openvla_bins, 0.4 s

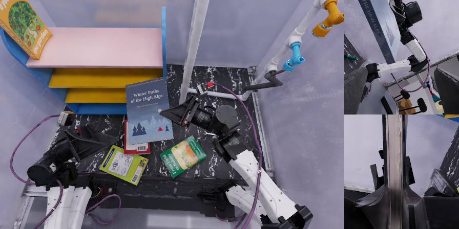R -23 -6 583, -89 -43 15, 7 20 98, 17. L -201 85 554, 88 -47 -4, -3 4 -100, 96. Camera 903, 2 -44 -90

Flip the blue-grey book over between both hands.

133 145 145 128 127 112 0 136 135 135 122 128 143 247
